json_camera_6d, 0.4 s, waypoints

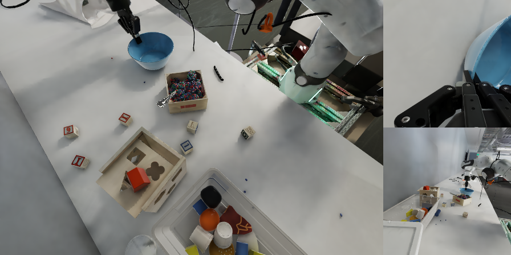R -217 -353 716, 28 66 70, 70 36 -62, 4. Camera 542, 1 -45 -89
{"arm": {"position": [-0.217, -0.353, 0.716], "rotation": [0.658, -0.660, 0.363, 0.700, 0.357, -0.619], "gripper": 0.004}}

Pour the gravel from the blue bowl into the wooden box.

{"arm": {"position": [-0.220, -0.353, 0.723], "rotation": [0.682, -0.653, 0.330, 0.681, 0.403, -0.611], "gripper": 0.000}}
